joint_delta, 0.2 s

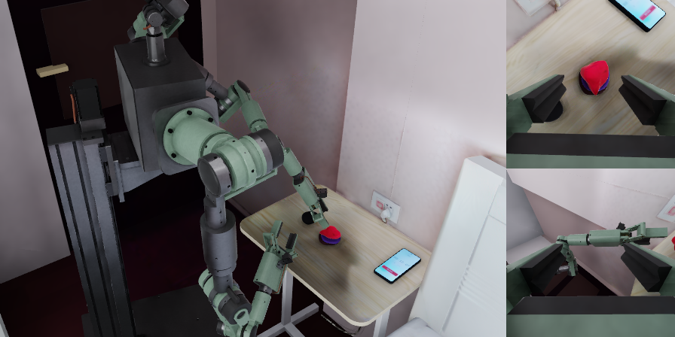R joints 98 -106 -89 -13 149 101 -110, 371 -85 184, 59 64 49, 61 3 -79, 74. L joints 40 91 -5 -80 -19 67 -79, 558 13 92, 45 -22 -86, -42 -91 2, 69. Torso joints 688. Base. Camera -176 -1265 1290, 29 77 -56, 94 -35 0

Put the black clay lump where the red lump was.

R500500500500500500500502 L586412471417568493525501 B500500498
